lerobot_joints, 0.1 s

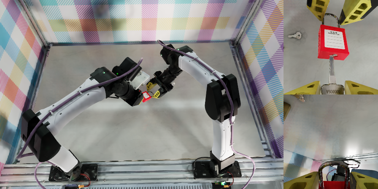R joints 25 118 101 -72 -41 74, 316 -36 141, -27 60 -75, -77 -60 -20, 29. L joints -46 89 84 -59 3 -3, 255 35 210, 26 -35 -90, -70 -71 8, 22. Camera -174 22 948, 51 -1 -86, -2 -100 0
{"right_j1.pos": 25.0, "right_j2.pos": 118.2, "right_j3.pos": 101.1, "right_j4.pos": -72.1, "right_j5.pos": -41.0, "right_j6.pos": 73.6, "right_grip.pos": 31, "left_j1.pos": -45.5, "left_j2.pos": 88.6, "left_j3.pos": 84.2, "left_j4.pos": -59.0, "left_j5.pos": 3.2, "left_j6.pos": -2.7, "left_grip.pos": 23}

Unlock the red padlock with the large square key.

{"right_j1.pos": 25.0, "right_j2.pos": 118.2, "right_j3.pos": 101.1, "right_j4.pos": -72.1, "right_j5.pos": -41.0, "right_j6.pos": 73.6, "right_grip.pos": 0, "left_j1.pos": -45.6, "left_j2.pos": 89.8, "left_j3.pos": 84.3, "left_j4.pos": -60.3, "left_j5.pos": 4.0, "left_j6.pos": -2.8, "left_grip.pos": 12}
